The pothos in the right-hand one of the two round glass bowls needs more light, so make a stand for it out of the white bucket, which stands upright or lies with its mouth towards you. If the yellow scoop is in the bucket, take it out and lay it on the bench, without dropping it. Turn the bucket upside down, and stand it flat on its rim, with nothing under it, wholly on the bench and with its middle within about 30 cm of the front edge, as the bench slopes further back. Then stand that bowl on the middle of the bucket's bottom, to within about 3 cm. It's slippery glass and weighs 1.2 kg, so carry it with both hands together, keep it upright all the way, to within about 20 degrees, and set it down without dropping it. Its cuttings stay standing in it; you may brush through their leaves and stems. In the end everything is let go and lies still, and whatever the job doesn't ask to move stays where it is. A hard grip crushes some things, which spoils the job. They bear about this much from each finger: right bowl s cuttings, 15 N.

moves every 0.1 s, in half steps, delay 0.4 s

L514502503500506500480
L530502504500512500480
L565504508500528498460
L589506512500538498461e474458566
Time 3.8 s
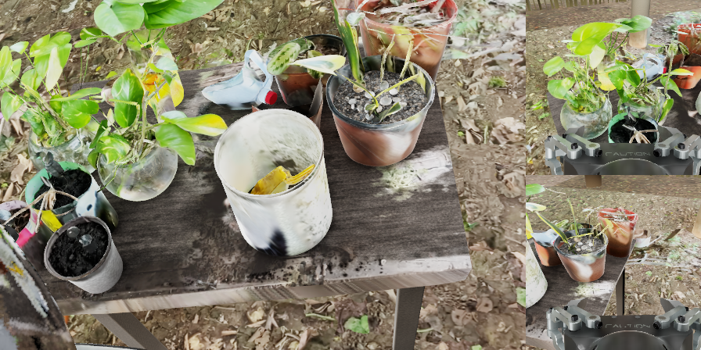C553 R576650343480558579597502524102e573613196 L355651370540557571587501450101e319612226

L615510514498546500471e470452596
L631508515496554500488
L639506517496556500500
L635510517496554502500
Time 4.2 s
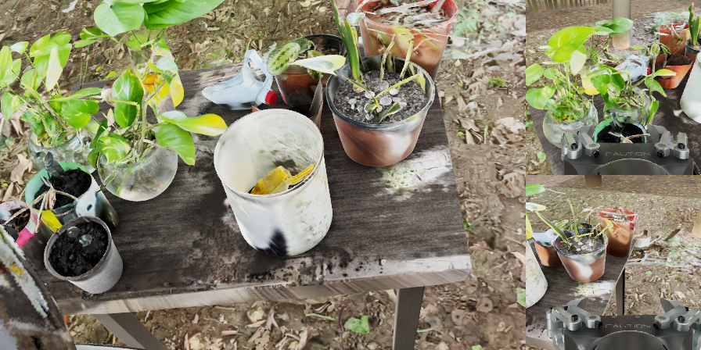C553 R576650343480558579597502524102e573613196 L365651371551557565579500438067e317609233

L635512513496554504500
L635510513496554504500
L635510513496552502500
L635512513498550504500
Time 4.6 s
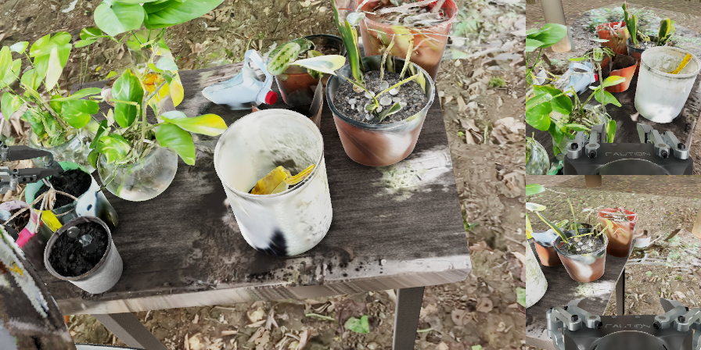C553 R576650343480558579597502524102e573613196 L393652373571558540550498413047e313601257

L635514511498548504500
L637514511500548504500
L635516511500546504500
L635516513502544504500
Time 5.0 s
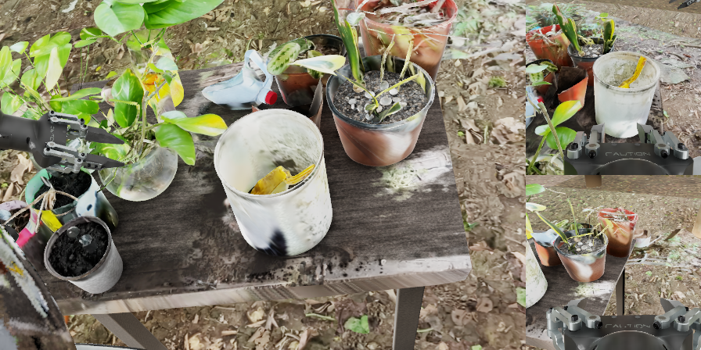C553 R576650343480558579597502524102e573613196 L422654375579560509513497401047e320596289

L635520511504542506500
L637524509504540506500
L602530501502522502500
L568536495
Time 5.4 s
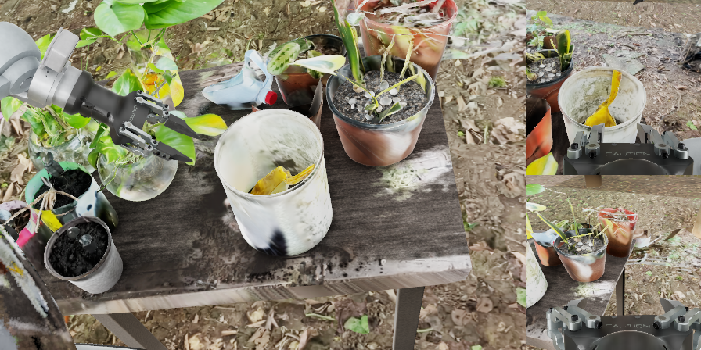C553 R576650343480558579597502524102e573613196 L450657375576562481478496402047e339593318

L528532494
L517524485
L505512492
L500506496
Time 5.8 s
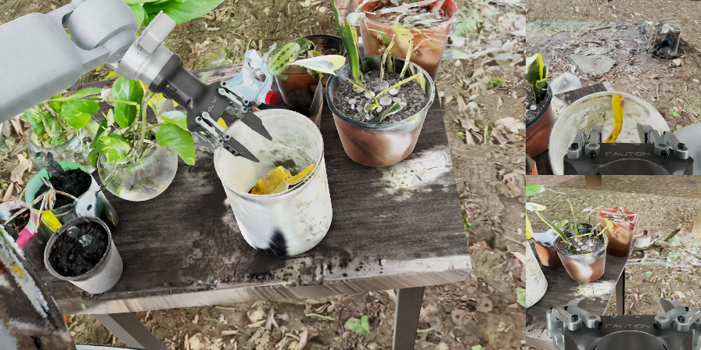C553 R576650343480558579597502524102e573613196 L474662375568565466457497410047e362595336

hold
hold
L504506498
L510512495
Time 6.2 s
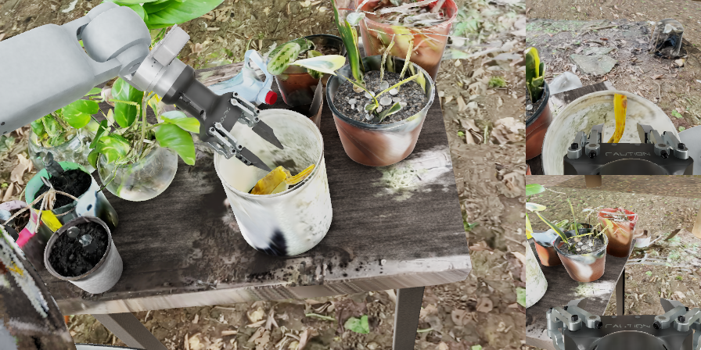C553 R576650343480558579597502524102e573613196 L477666373569564466458497409047e363597336

L521522487498504502500
L533530480
L535534480
L531534482
L527528482
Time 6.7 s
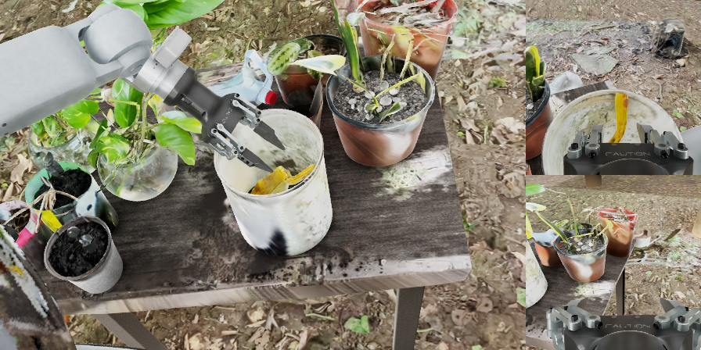C553 R576650343480558579597502524102e573613196 L478668373568565466458497409047e364597337

L525524482
L515516489
L511512491
L506504496500502500460
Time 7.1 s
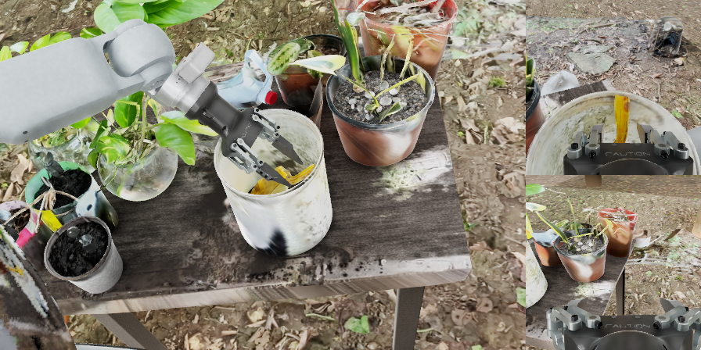C553 R576650343480558579597502524102e573613196 L485674369568565465457497410047e368600339

L504502498500502500460
L500500500500502500464
L500500500500500500472
L502502500500500500472
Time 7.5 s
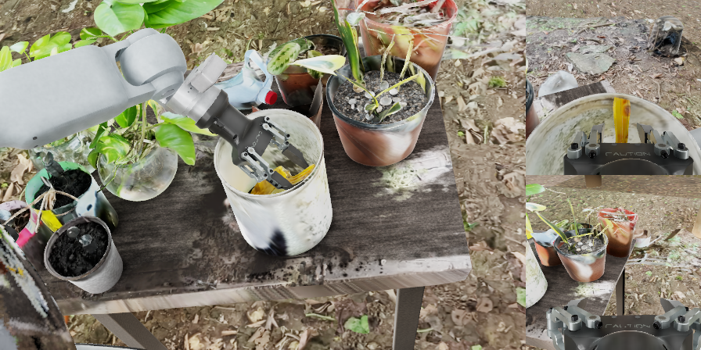C553 R576650343480558579597502524102e573613196 L488677367567565465456497410042e370602339

L502502498500500500472
L500490500
L498480500
L496462504
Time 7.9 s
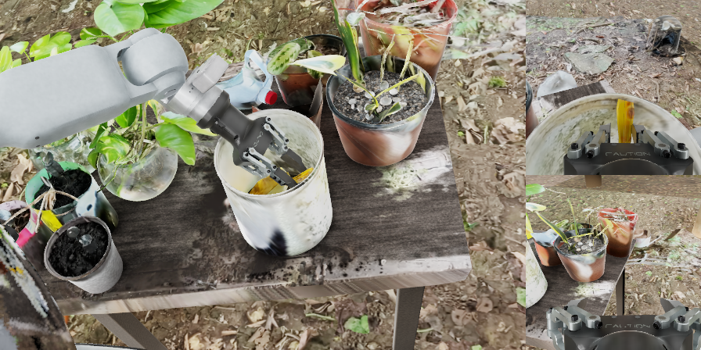C553 R576650343480558579597502524102e573613196 L488677367567565464456496410029e370601339

L494452504
L494456506
L496468504
L498484502
L500490502
L498496500
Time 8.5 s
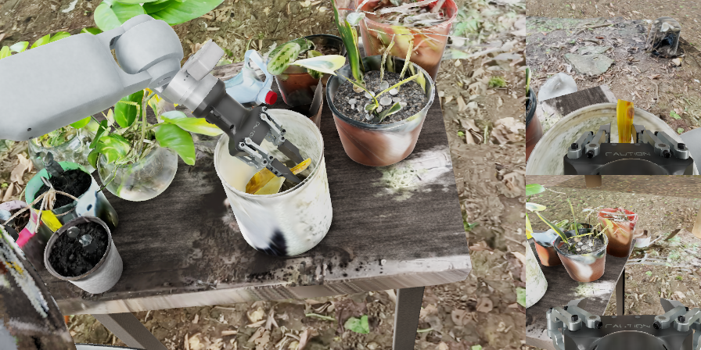C553 R576650343480558579597502524102e573613196 L487670368567565464456496410029e369599339

L498496500
hold
hold
hold
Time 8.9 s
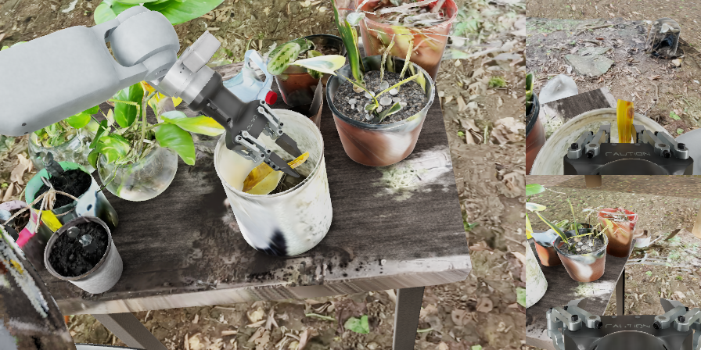C553 R576650343480558579597502524102e573613196 L487668368567565464456496410029e369597339

L504494496502502500490
L507490489502504502490
L512472473508514503490
L517460457515522507490
L520436435525534508490
L514420417531542512490
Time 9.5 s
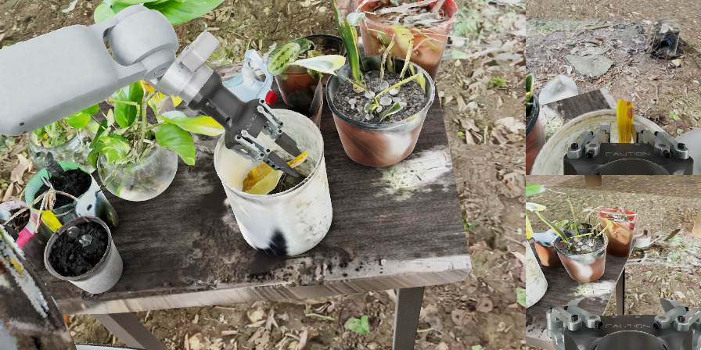C553 R576650343480558579597502524102e573613196 L487666368567565464455497411029e369596339

L504414416535548514490
L494422418535548514490
L474446444531542512490
L460464465529536512490
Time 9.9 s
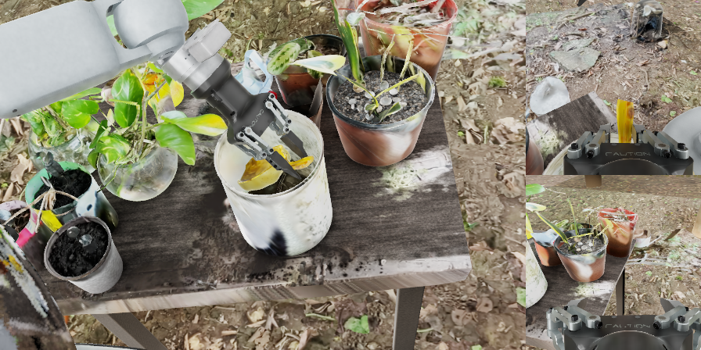C553 R576650343480558579597502524102e573613196 L489657359556574463440505420029e371587339

L432492501527530514490e486438471
L411504522527526514490e474444466
L391526547525520514490
L385534554523518510490
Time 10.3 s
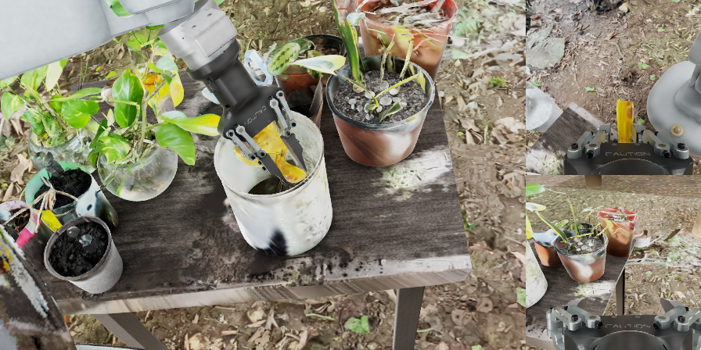C553 R576650343480558579597502524102e573613196 L486642345538587467418515445029e374571335

L386544558521516509490
L388548558521516509490e450490467
L397562555518518507490e458492473
L401574555517520507490
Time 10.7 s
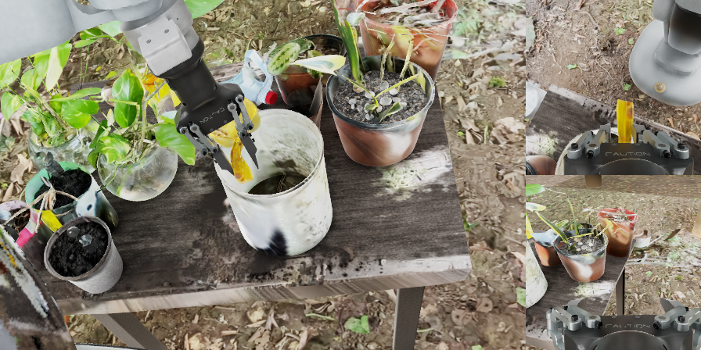C553 R576650343480558579597502524102e573613196 L467644352524595480408516464029e368562329

L417596546513522507490
L434610539513524507490
L454622529511526509490
L466628524509528511490
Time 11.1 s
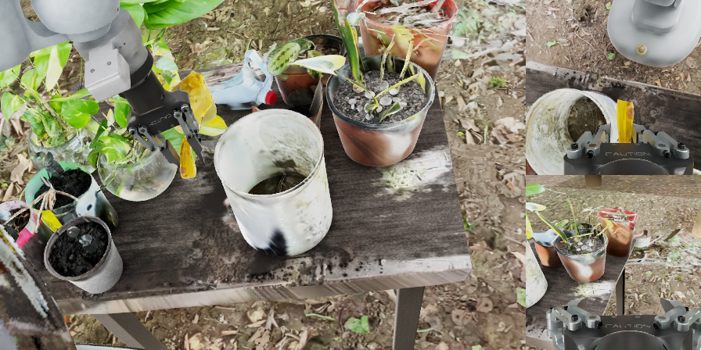C553 R576650343480558579597502524102e573613196 L445654365518598492404516479029e358563324

L485632521509528513490
L497634520509526515490
L511622517509524517490
L515610517509522517490
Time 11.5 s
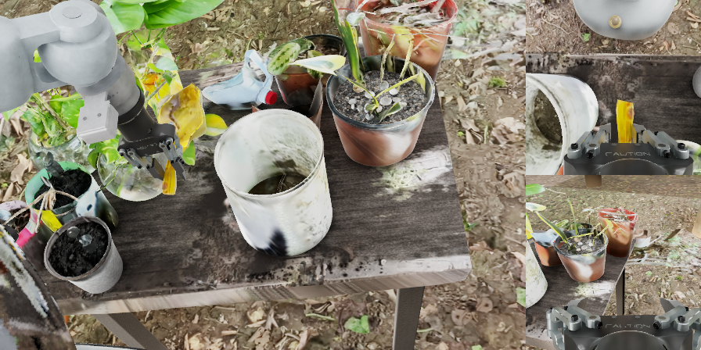C553 R576650343480558579597502524102e573613196 L433677373511599499401511498029e355572326

L515584511507514510490
L504566504502506504490
L498542504
L500530500
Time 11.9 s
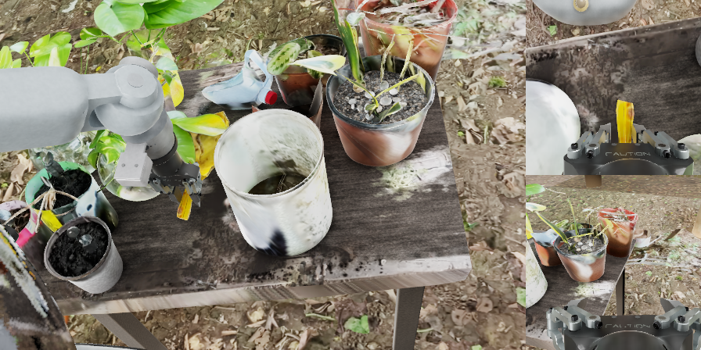C553 R576650343480558579597502524102e573613196 L433702378500600506401499517029e363583334

L500516502e514500505
L500508500e514494505
hold
hold
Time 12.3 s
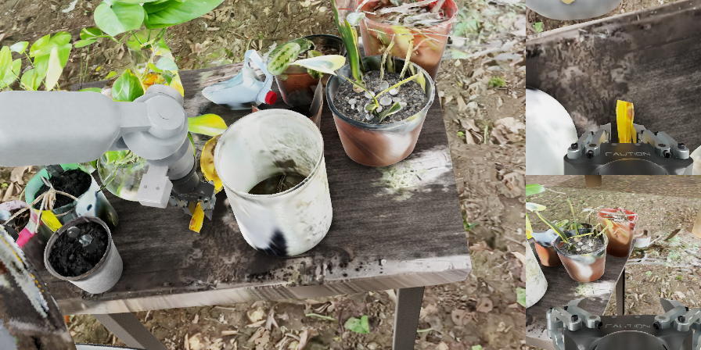C553 R576650343480558579597502524102e573613196 L434714379498600508402496521029e369589338

hold
hold
hold
hold
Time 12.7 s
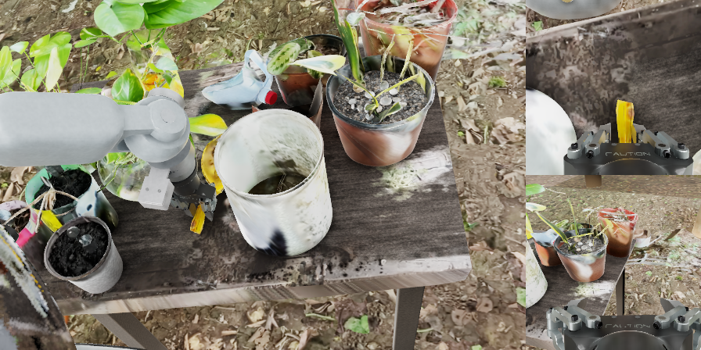C553 R576650343480558579597502524102e573613196 L434715379497600508402496521029e370589339

hold
R490504503500496500500 L500500500500500500518
R480506503500494500500 L500500500500500500518
R460516509500488500500 L500492500500500500516
R443524512502480502500e515464515 L500484498500500500506
R417534516502472502500e524458528 L500466496
R405544514500468502500 L500454494
R391546517500464502500 L496446502493486492500
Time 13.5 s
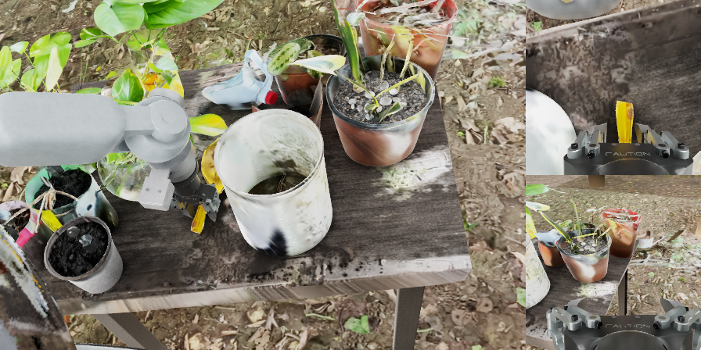C553 R574651344477557579596501527102e574612197 L434715379497600508402496521042e370588338

R387548520502462502500 L492450505487470483500
R387548522502462502500 L487456519482452477500
R387552520502464502500 L494462522476444474500e465498484
R389552522502466502500 L502468530474440476481e479506491
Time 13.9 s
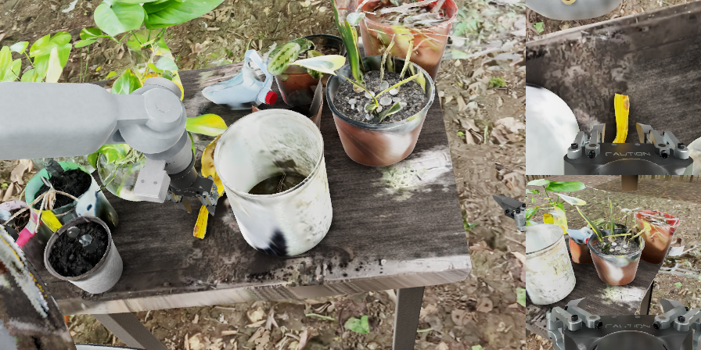C553 R557657348461555574589502546102e578606204 L434708378498600507402497519046e368585337

R393556523500468500500 L506470534474438478481
R396558527500472500500 L516474531473438480472
R398562529500474502500 L518474531471438480482
R406566530500478502500 L520474531471440480476
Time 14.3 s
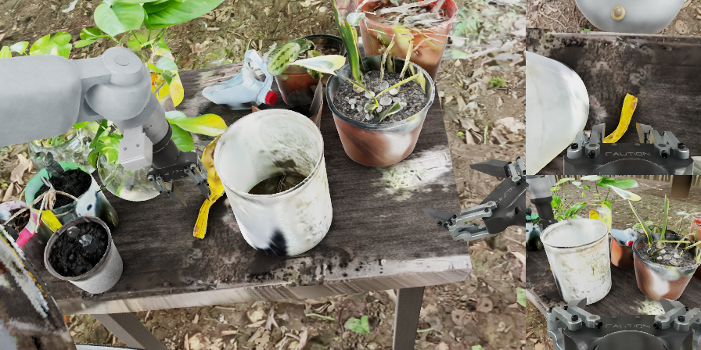C553 R533665353442552563574501568102e585602220 L435700380515599493402514484043e362584334

R416566532500482500500 L518474533469442480484
R432556527498486500500 L520474533466442478493
R443548522498490500500 L522474533464442478500
R465534516500494498500 L516478529469452482500
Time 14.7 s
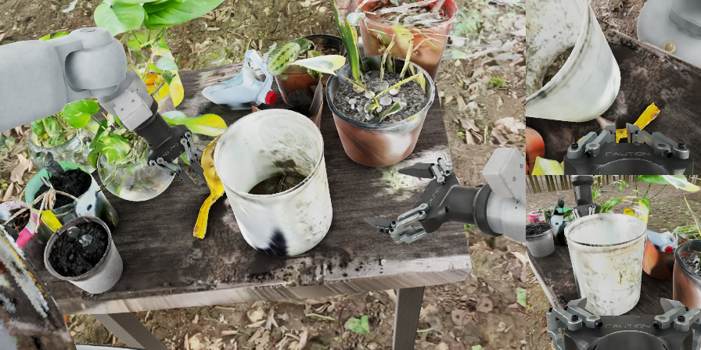C553 R511676359430550551559500581102e589597245 L439694385535592484422519440012e360588334

R476522508500496500500 L514482527473460486500
R492510505 L509486519481472489500
R498506502 L503492512487482493500
L500496504494492496500
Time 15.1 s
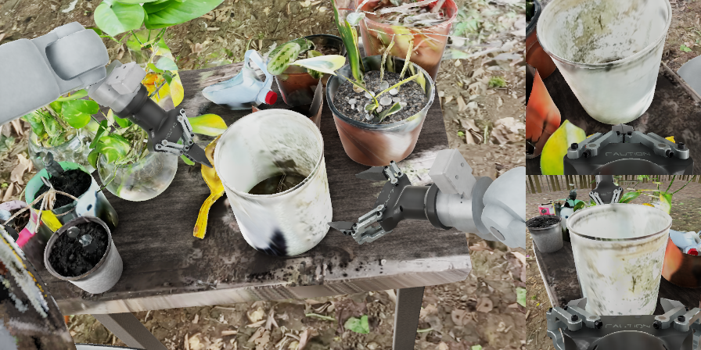C553 R498686364425550544551500586102e587597264 L445689390556581481455509411000e359593334

hold
hold
hold
R494506504 L504506498
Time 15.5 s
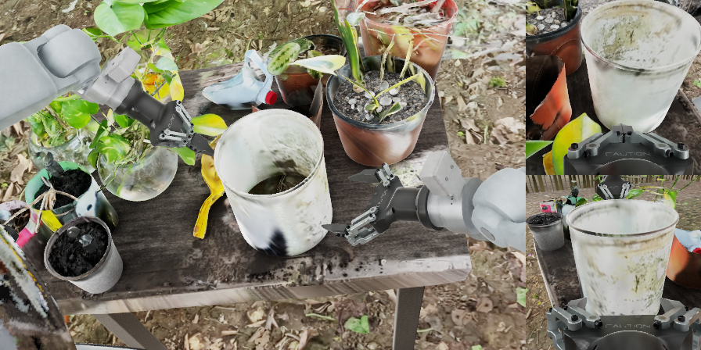C553 R496688365425550543550500587102e586598268 L447686394564574482472500404000e358597334

R488514507 L510516495
R477530512 L523530486
R469540518 L537540477
R465534516 L540534471
R469522516 L536524473
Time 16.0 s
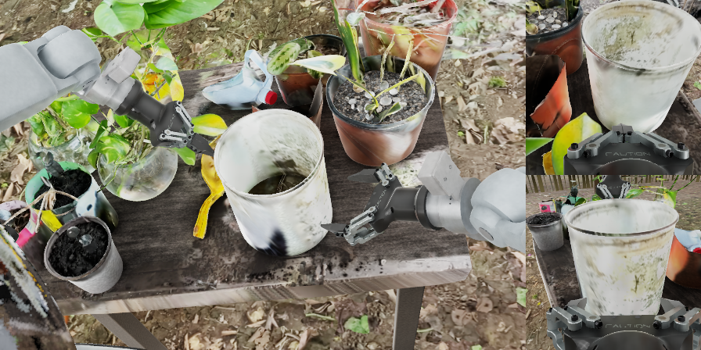C553 R495689366425550543550500587102e585598270 L447687394565574482473500404000e358598334

R475504514500498502500 L533508478500504498500
R479492509502498502500 L528500476498506496500
R484480503 L526488474498506496500
R482468499504498502500 L528478470498506496500
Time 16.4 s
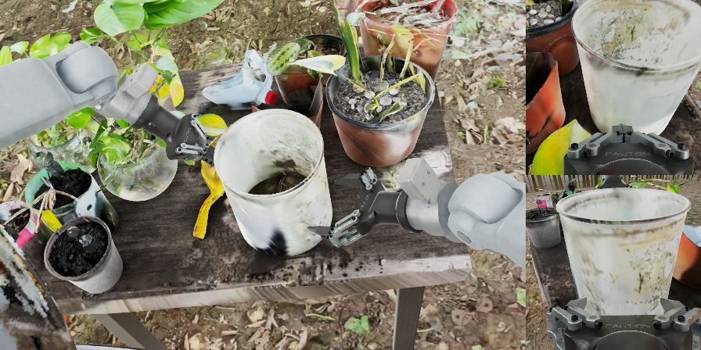C553 R489695369425550543550500587102e583600277 L454693390565574482473500404000e360600335

R482454493 L526464462498506494500
R481442491504496504500 L524454462498506494500
R482446493504496504500 L524460464498506494500
R482454497504498504500 L526468468498508496500
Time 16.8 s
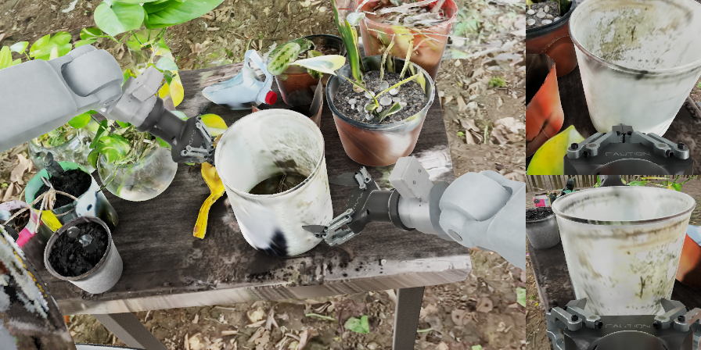C553 R488695370425550543550500587103e582601279 L455693390565574483474500404000e360600335

R482468499 L524482472496506496500
R482474503504498504500 L524488474498506496500
R482478503504498504500 L524492474498506496500
R482478503504496504500 L524492474498506496500
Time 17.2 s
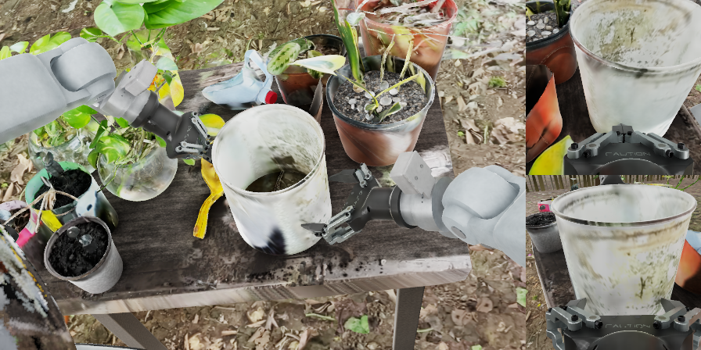C553 R487690367425550543550500587103e584599275 L455688387565574483474501404000e357597333

R482478503504496504500e497490508 L524492474498506496500
R484478505 L524492476498506494500
R482478505 L524492476498506496500
R482478505 L524492476498506496500
